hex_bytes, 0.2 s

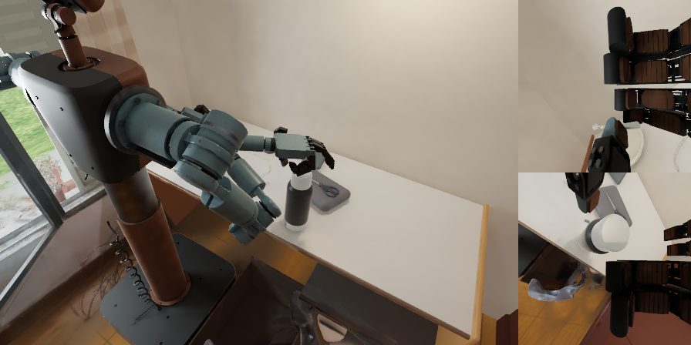R 137 631 739, 0 100 0, -92 0 39, 123, tips -76 -49 122, -114 -186 107, -91 -202 100, -14 -81 61, 5 -92 52. L -270 702 1170, 2 -8 100, 98 22 0, 2, tips -71 85 97, -68 103 102, -38 89 79, -12 82 61, 8 92 53. Camera 928, 0 67 75, 100 0 0

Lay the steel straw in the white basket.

80080080080080080023F8008008008008008008008008008008008008008008007EE7C18C07C782D889FFF800800800800800800800800800800800800800800800
